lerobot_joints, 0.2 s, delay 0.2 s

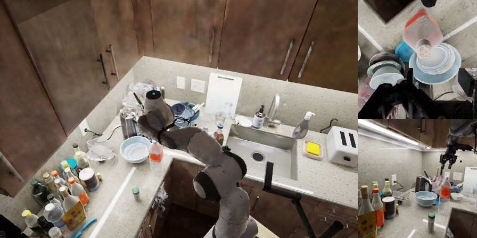R joints -17 8 6 -93 -3 115 3, 648 -129 371, 22 -6 -97, 21 98 -1, 66. Camera -111 442 1356, 51 -53 -68, -72 -69 0
{"j1.pos": -17.1, "j2.pos": 8.0, "j3.pos": 6.4, "j4.pos": -93.3, "j5.pos": -2.5, "j6.pos": 114.6, "j7.pos": 3.4, "grip.pos": 76}

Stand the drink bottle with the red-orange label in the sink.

{"j1.pos": -17.9, "j2.pos": 8.0, "j3.pos": 6.0, "j4.pos": -94.1, "j5.pos": -1.3, "j6.pos": 112.3, "j7.pos": 1.5, "grip.pos": 75}
